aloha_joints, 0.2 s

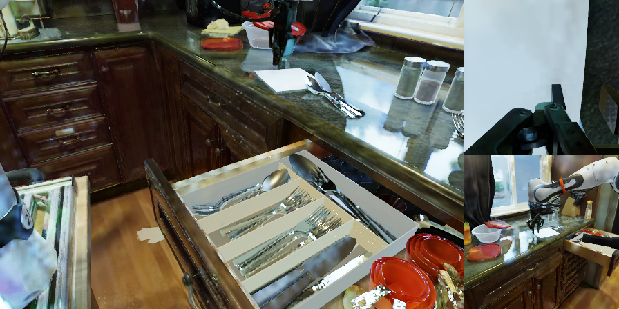R joints 25 45 7 -65 -6 111 37, 665 373 23, 0 0 -100, 10 99 0, 35. Camera 211 -394 278, 31 78 -55, 93 -37 0
[0.439, 0.787, 0.116, -1.133, -0.103, 1.941, 0.650, 0.40]

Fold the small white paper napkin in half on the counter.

[0.439, 0.789, 0.116, -1.142, -0.102, 1.951, 0.651, 0.39]
